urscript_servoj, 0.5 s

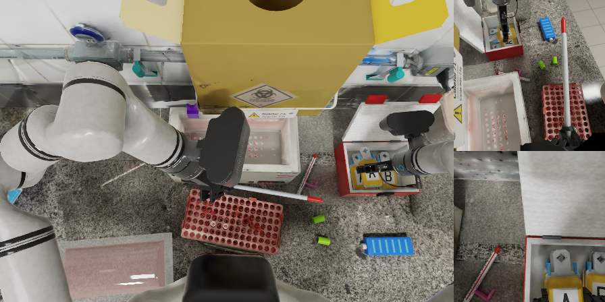R joints 23 65 -88 -91 -108 -100 191, 329 -387 90, 14 3 -99, 10 -99 -2, 50. L joints -87 -68 102 88 66 102 -160, 246 9 295, -8 -39 -92, -98 20 0, 8. Camera 149 5 845, 29 0 -96, 1 -100 0
servoj([0.4056, 1.1373, -1.5439, -1.5801, -1.8779, -1.7430, 3.3272]) # right
rq_move(50) # right
servoj([-1.5176, -1.1870, 1.7721, 1.5374, 1.1585, 1.7869, -2.7960]) # left
rq_move(223) # left

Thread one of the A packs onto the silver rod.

servoj([0.0980, 1.1121, -1.2129, -1.7916, -1.6158, -1.6799, 3.0596]) # right
rq_move(223) # right
rq_move(255) # left
